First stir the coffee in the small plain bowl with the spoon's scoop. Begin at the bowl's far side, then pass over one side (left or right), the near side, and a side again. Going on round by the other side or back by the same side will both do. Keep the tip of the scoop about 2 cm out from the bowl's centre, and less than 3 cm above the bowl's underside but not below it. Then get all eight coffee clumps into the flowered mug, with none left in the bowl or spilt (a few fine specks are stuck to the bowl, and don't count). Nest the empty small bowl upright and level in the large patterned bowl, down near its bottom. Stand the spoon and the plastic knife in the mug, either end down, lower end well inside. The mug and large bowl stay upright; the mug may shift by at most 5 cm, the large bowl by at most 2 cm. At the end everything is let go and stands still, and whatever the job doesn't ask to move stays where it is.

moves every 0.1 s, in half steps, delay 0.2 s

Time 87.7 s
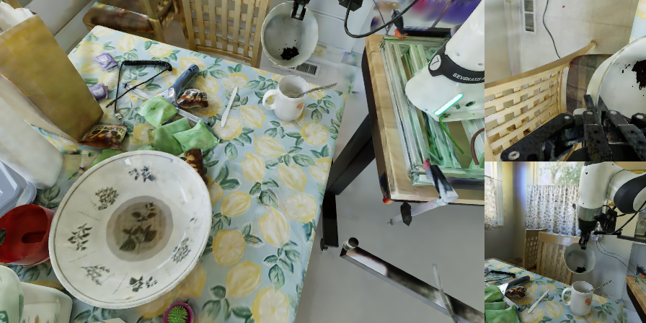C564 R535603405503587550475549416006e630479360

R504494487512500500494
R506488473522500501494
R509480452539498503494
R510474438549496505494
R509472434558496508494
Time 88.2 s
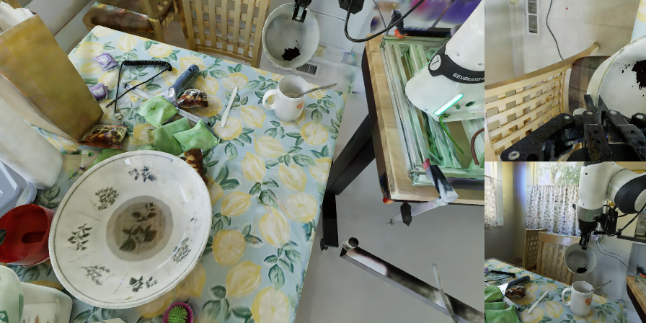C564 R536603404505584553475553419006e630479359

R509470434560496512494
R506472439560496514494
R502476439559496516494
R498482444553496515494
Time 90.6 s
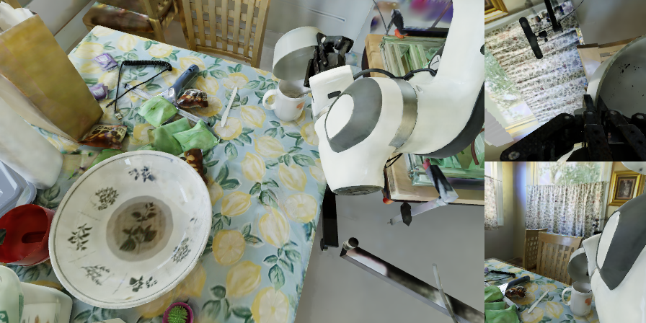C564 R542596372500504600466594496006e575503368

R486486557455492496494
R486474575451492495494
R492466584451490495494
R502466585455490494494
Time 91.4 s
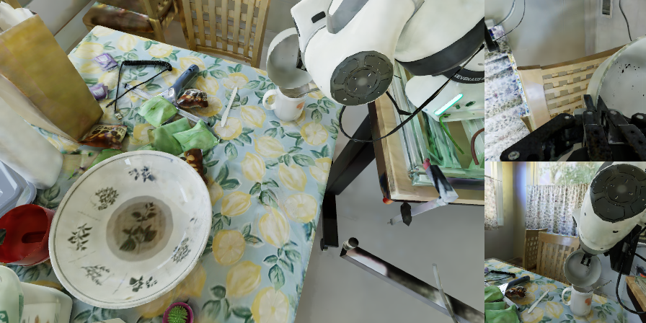C564 R538600384504550587473584453006e607483369

R502468554482492502494
R499480553476494499494
R501484538482494501494
R502490528484494500494
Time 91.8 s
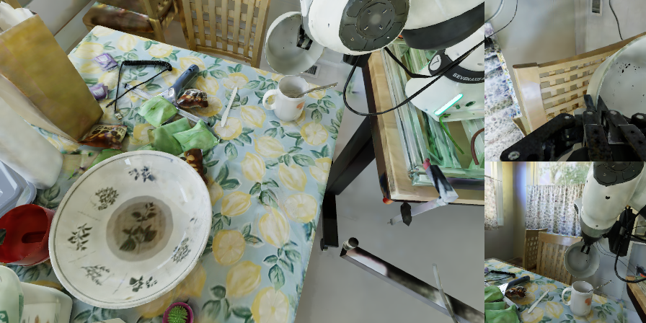C564 R537595391502557582473579445006e625480356

R503494520484492502494
R502498518484492502494
R503496520486494502494
R502496518486494502494
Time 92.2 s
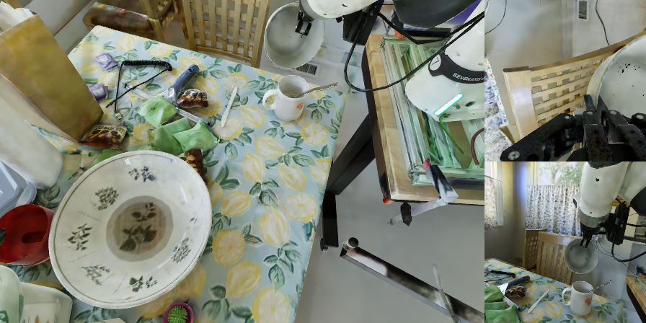C564 R536594396503565576474574438006e631480354

R502496516486494500494
R502496514486494502494
R503496510490494501494
R505498503494494503494
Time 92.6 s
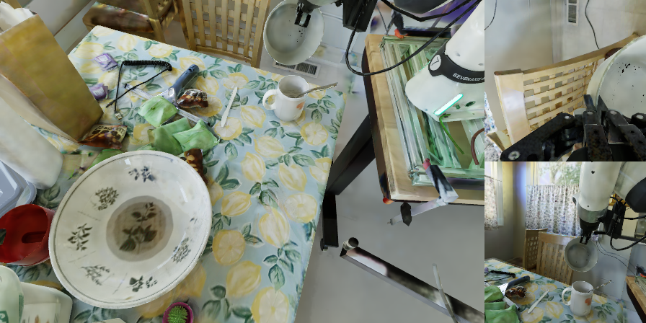C564 R536594399504570571475569433006e632480354

R506498499499494504494
R505500495499494504494
R505498495501494504494
R504498497501494504494
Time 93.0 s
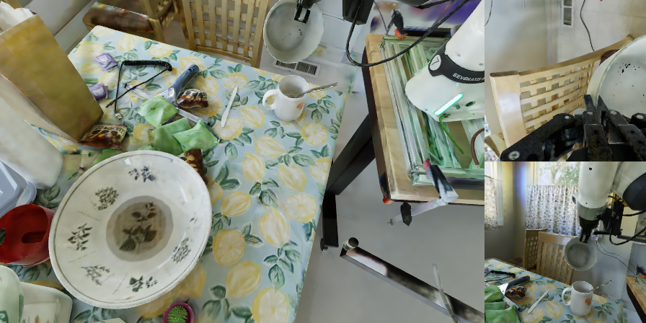C564 R536594400505572569475568431006e633480355

R504496499
R504496501
R502498502
hold
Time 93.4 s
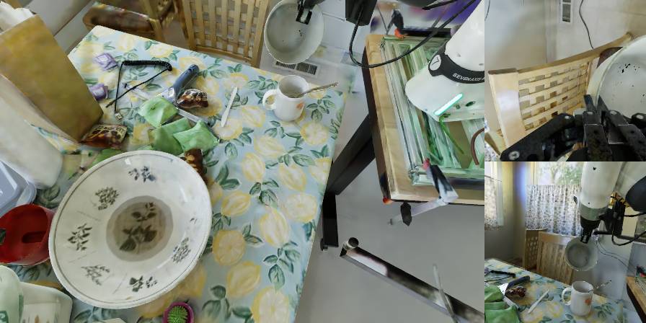C564 R536594400502572569476567430006e635481353

hold
hold
hold
hold
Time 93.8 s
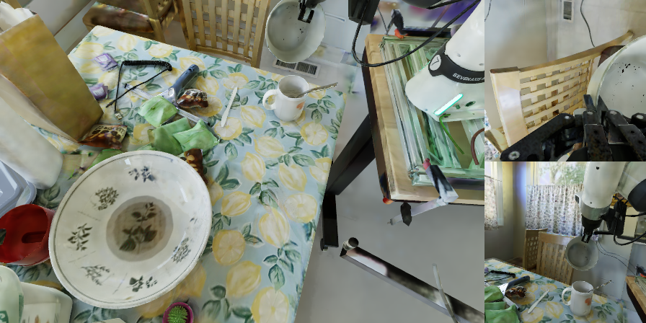C564 R536594400501572569476568430006e636481352

hold
hold
hold
hold
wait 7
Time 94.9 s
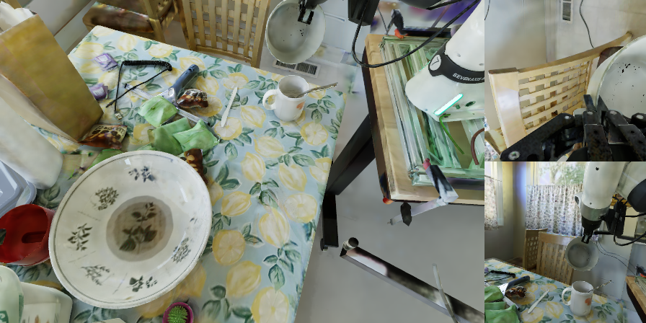C564 R536594400502572569476567430006e636481353

hold
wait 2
R493502505490502499494
R483504508477504497494
R460512487469506496494
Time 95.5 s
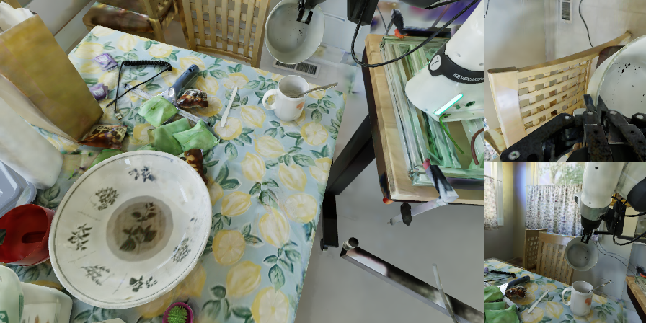C564 R536594400501573569476567430006e635481353

R440518464465506495494
R436522448467506497494
R434526432471506496494
R437526428475508495494
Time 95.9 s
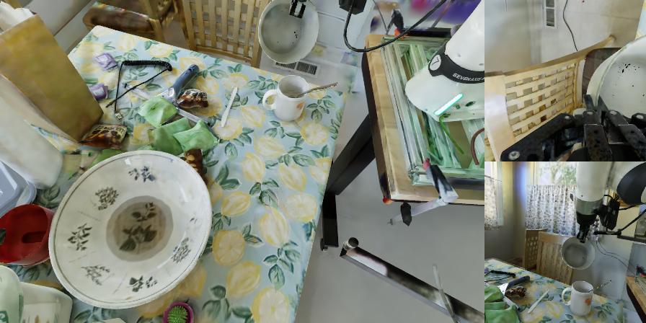C564 R531594399504580559474558423006e632480357

R441524423477508495494
R442524415479510495494
R441524409481512497494
R443522407481512497494
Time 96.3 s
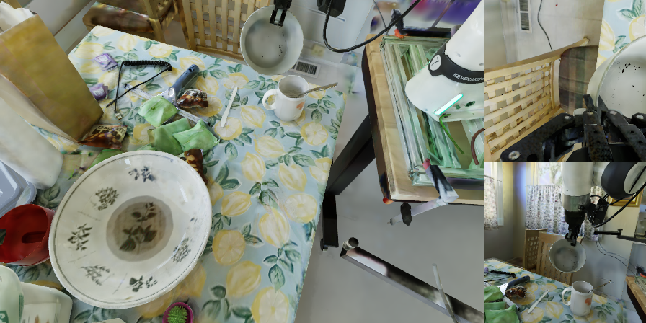C564 R522597390505587549473548417006e622479364

R442524405481512495494
R442524405479512495494
R443522407479512495494
R442524405477512495494
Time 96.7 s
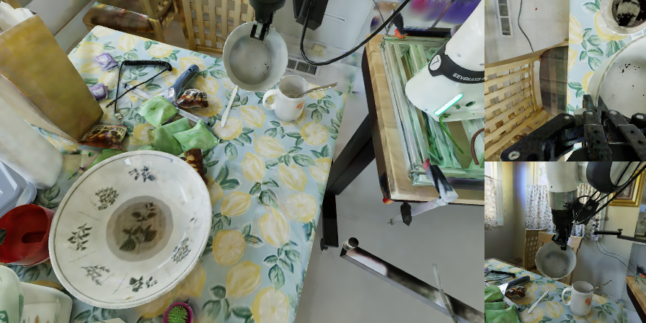C564 R513600379506591541470541414006e612481370

R442524403477512495494
R442522403477512493494
R442522401475510493494
R442524401475510493494
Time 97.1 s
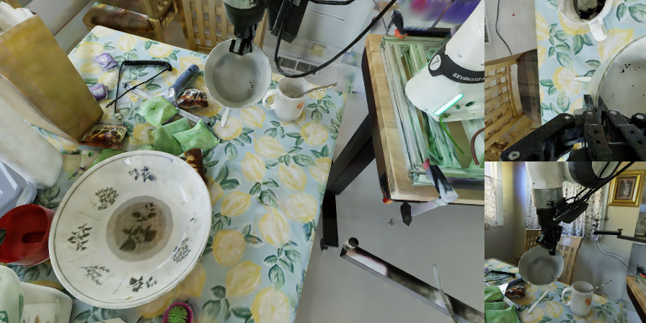C564 R503603368508595531467532411006e601485376

R442524401475510493494
R444524401475510493494
R443524399475512493494
R443524399473512494494
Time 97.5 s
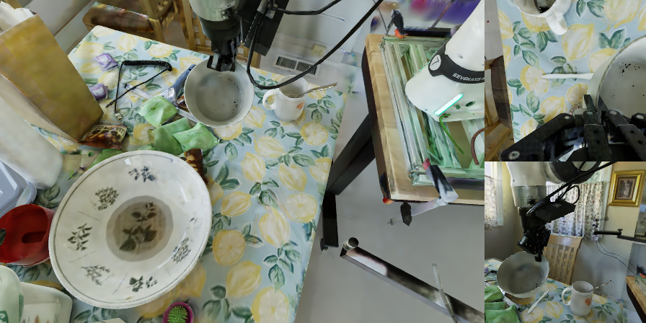C564 R494606357509598519465521409006e591490380

R461518423481510493494
R459518425481508493494
R457518421481508495494
R449520408477510495494
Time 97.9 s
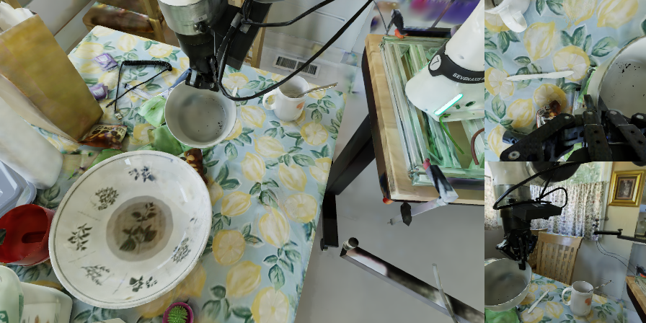C564 R486609346511599508462511408006e582497383

R463516422483508494494
R458518419481508495494
R456520415481510495494
R449522406479510495494
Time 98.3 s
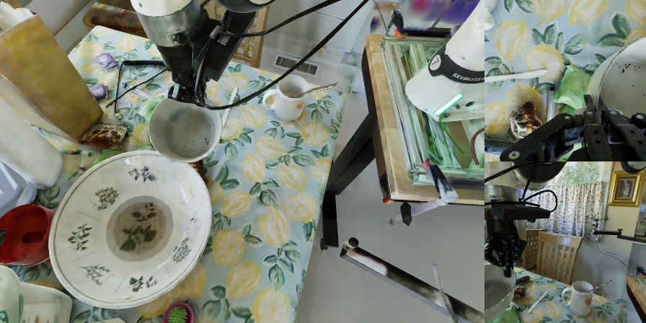C564 R479612338511599499460503408006e575503383

R460518419483510496494
R458520415481510497494
R453520412481510497494
R446520403477510497494
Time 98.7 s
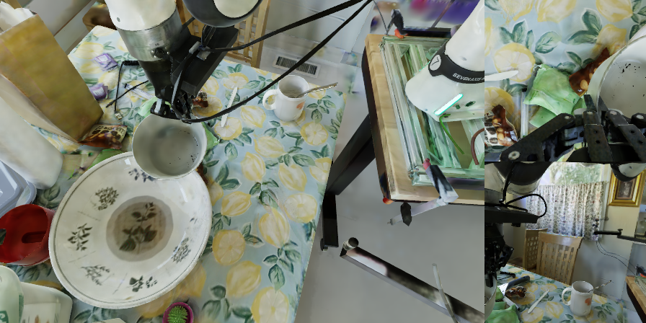C564 R473615329511599490457496410006e569510382

R454518416482510499494
R453524412482510499494
R449528410482510499494
R444532401478510499494
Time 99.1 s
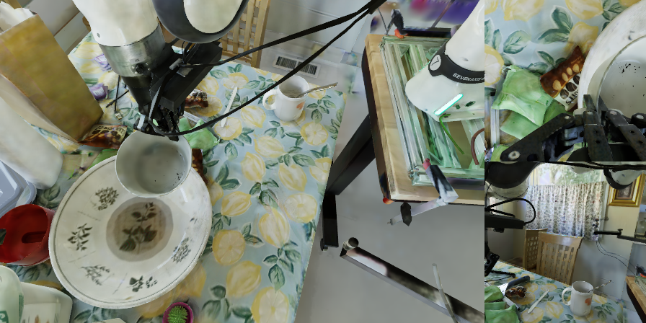C564 R466618320511598482455489411006e564518380

R451526412482510501494
R454538414482510501494
R452548416482510501494
R449556410480510501494
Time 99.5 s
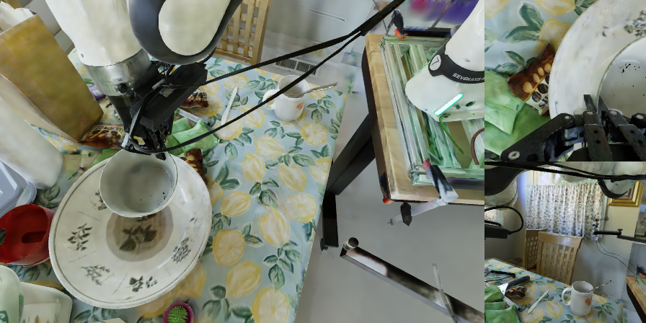C564 R459622310510596474453482414006e558528376

R459546425484508500494
R469554436486506500494
R477554449490504499494
R482548456490504501494
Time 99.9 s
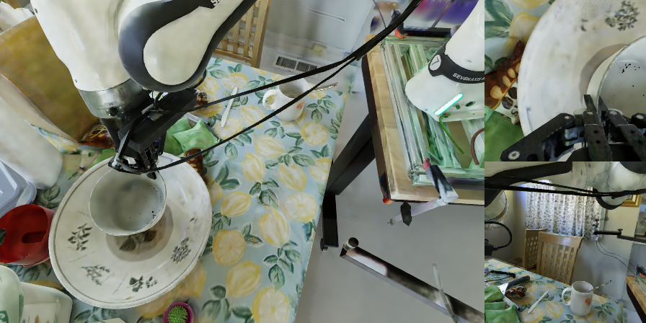C564 R454630303509594468450477417006e555537372

R487546461492502501494
R491540463492502501494
R493532467494502501494
R495522466
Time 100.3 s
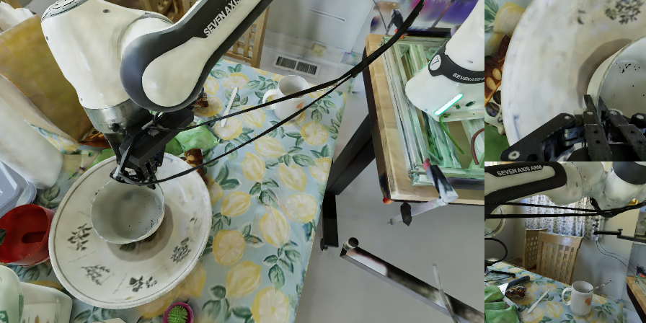C564 R452637302509594467449476418006e553543370

R498518468
R498516468
R498516468
R498512468
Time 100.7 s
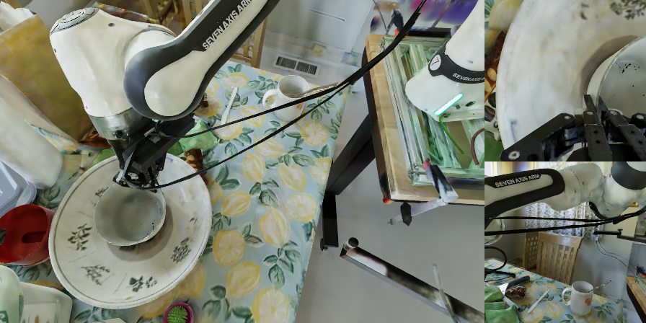C564 R452641301509594466449475418006e553546369

R500514468
R500516468
R500512470
R500508470
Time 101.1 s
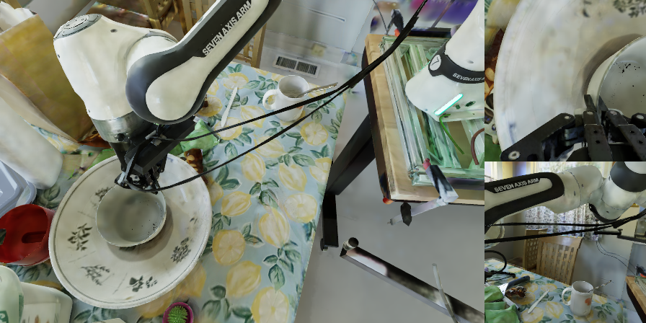C564 R452643301509594466449475418006e553548368

R500506470
R500506470496500501530
R500506470496500501530
R502506473496500501528
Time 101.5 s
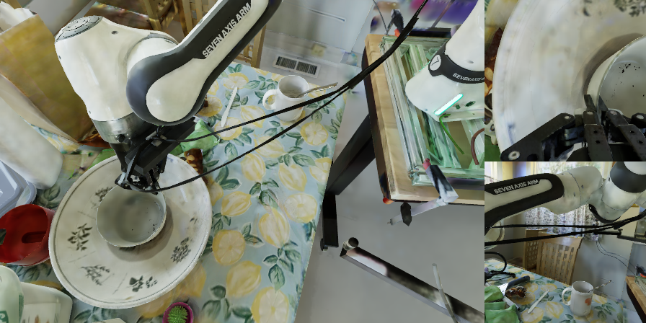C564 R452644301509594466449475418007e552548368

R504510483498500500519
R505512493500500500511
R505510503
R503506508
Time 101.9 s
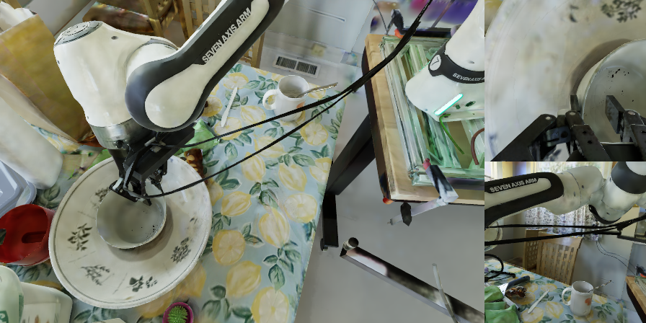C564 R451644297508593464449473419035e553549366

R501500508
R501498504
R502498502
R502498502
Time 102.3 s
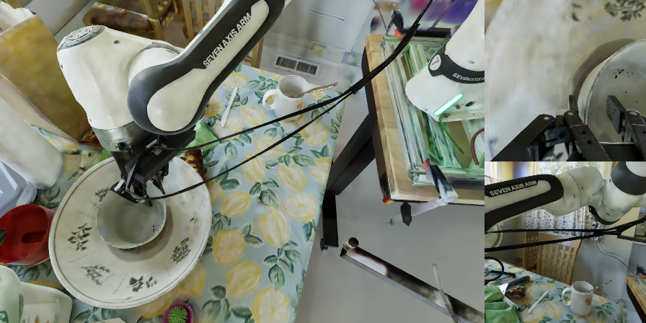C564 R451645297508593464449473419036e552549366

R502498502
R502498502
hold
R502498502
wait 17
R498470514
R495440525
R503414548502492502500
R513402565505482503500
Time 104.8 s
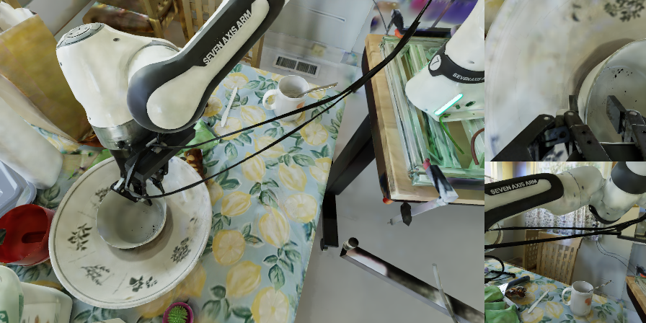C564 R451643298508593464449473419036e553548367

R531422580507468507500
R544446587510458511500
R543474565509466509500
R547490564512462511500
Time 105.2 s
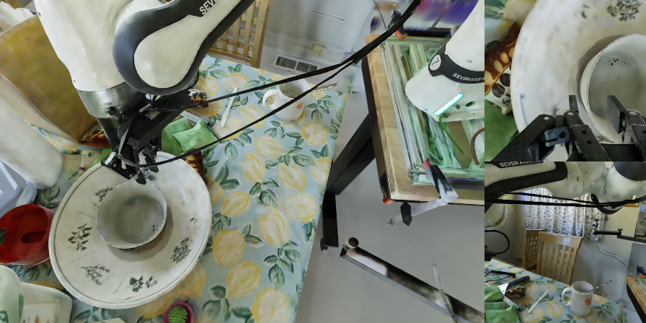C564 R451630307508594466458472414036e554539373

R547494564510458515500
R549496574511452519500
R548494582509450523500
R533494562506464517500
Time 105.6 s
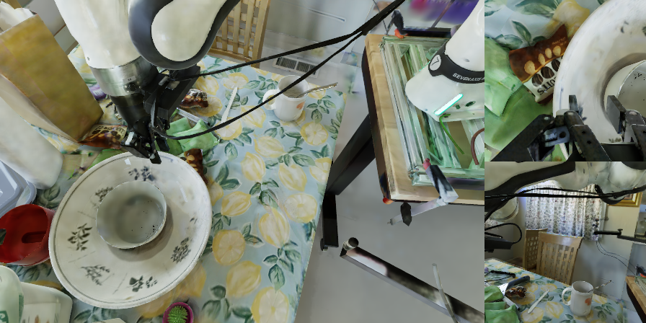C564 R458628317510595472477475406036e558529380

R535494562505464520500
R535496564505460522500
R527498551504466518500
R530500558504464518500
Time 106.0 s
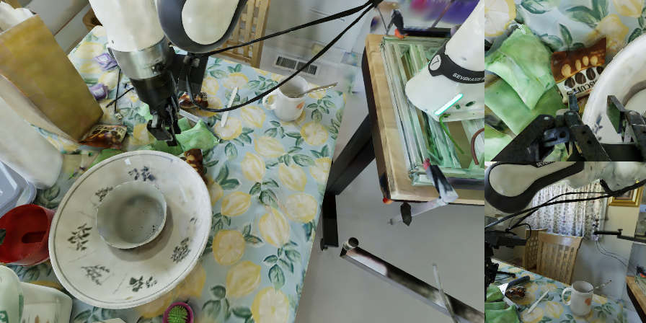C564 R464628328509597476499476403036e562521387

R529502565503462520500
R522500554503466520500
R525502561503464520500
R528504567503462522500
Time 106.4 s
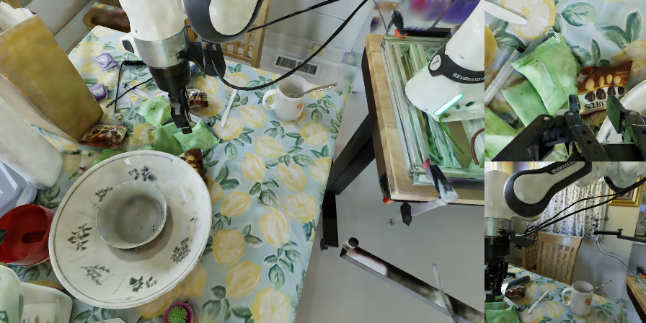C564 R470630338507598480518479404036e567516392

R522502556503466520500
R525504561503462522500
R525502565501458522500
R515498550501466520500
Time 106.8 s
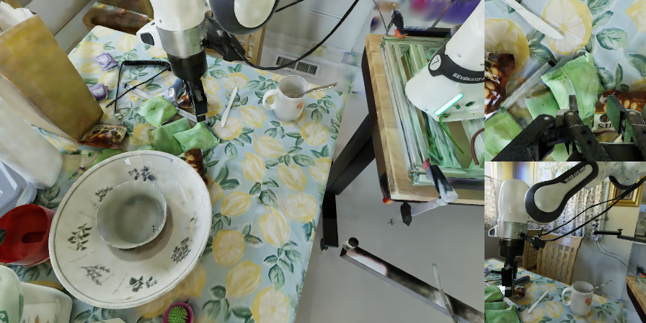C564 R476632348504598482537481409036e572512398

R516498556501462520500
R517498560501456522500
R519498564499450524500
R520498570498448527500
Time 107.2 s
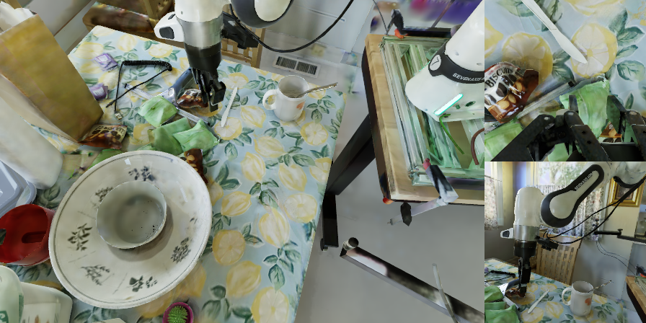C564 R482635357502598482554484418036e577509404

R520498570497446525500
R518498568497446525500
R513502565495444525500
R509504561495446525500
